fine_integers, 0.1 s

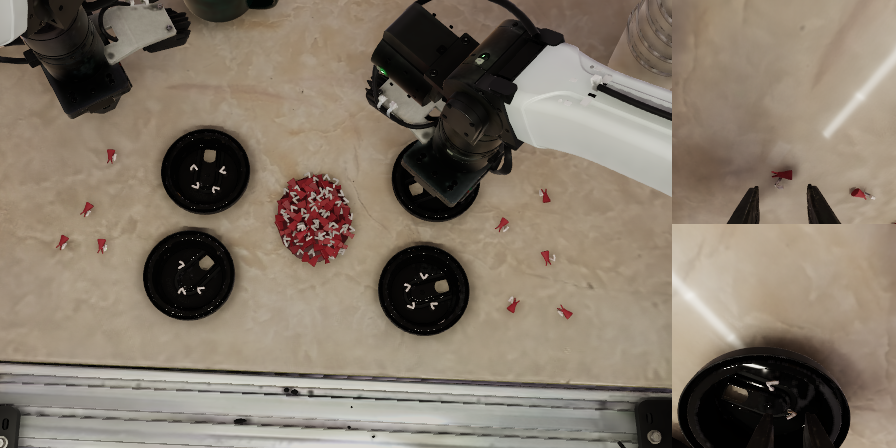R 265 -123 26, 2 2 -100, 73 -68 0, 20. L 353 236 29, 2 0 -100, -88 -47 -2, 32. Camera 1 6 860, 24 -2 -97, -1 -100 1
26496,-12322,2589,-28760,-12437,-378,2028,35274,23615,2948,-26839,16127,-239,3182

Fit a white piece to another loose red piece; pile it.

26323,-12393,2004,-28824,-12197,-233,2032,35364,23635,1833,-27038,15957,-184,3158
